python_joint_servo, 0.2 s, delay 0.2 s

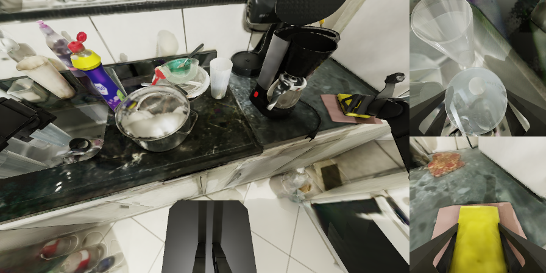R joints -14 49 -3 -68 -46 9 36, 610 -590 186, 81 -14 -57, -17 -99 0, 72. L joints 43 -58 -51 44 96 47 -28, 526 731 117, 19 54 -82, 94 -34 0, 83. Torso joints 12. Base. Camera 217 24 579, 51 0 -86, 0 -100 0
right.servo_j([-0.245, 0.859, -0.055, -1.189, -0.807, 0.149, 0.635])
right.gripper.move(0.072)
left.servo_j([0.756, -1.008, -0.891, 0.761, 1.679, 0.819, -0.491])
left.gripper.move(0.083)
torso.move(0.012)
base.move(0.000, 0.000, 0.000)

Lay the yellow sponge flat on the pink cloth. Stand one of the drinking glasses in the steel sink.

right.gripper.move(0.066)
left.servo_j([0.751, -1.007, -0.890, 0.755, 1.679, 0.819, -0.491])
left.gripper.move(0.070)
